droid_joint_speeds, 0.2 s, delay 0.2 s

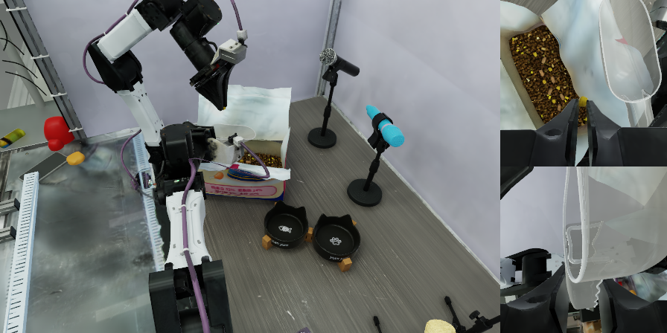R joints 81 71 55 6 20 85, 84 117 320, 46 87 -17, 4 -22 -98, 28. L joints -41 73 109 -82 8 4, 176 125 373, 41 -55 -72, -76 -65 6, 7. Camera 8 -529 843, 24 65 -72, 94 -34 0

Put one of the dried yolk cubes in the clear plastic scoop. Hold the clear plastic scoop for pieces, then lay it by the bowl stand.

[0.00, 0.00, 0.01, -0.01, 0.00, 0.00, 1.00, -0.35, 0.11, -0.04, 0.21, -0.02, 0.07, 1.00]
